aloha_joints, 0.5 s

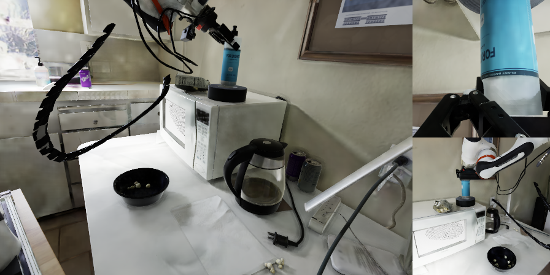R joints 0 9 6 -99 -58 141 75, 764 -15 503, 68 -45 -58, 56 83 1, 61. Camera 70 -513 465, 70 61 -36, 67 -74 7
[-0.004, 0.151, 0.104, -1.722, -1.014, 2.460, 1.301, 0.69]

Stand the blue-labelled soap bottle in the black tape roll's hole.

[-0.004, 0.160, 0.098, -1.746, -1.054, 2.486, 1.349, 0.23]
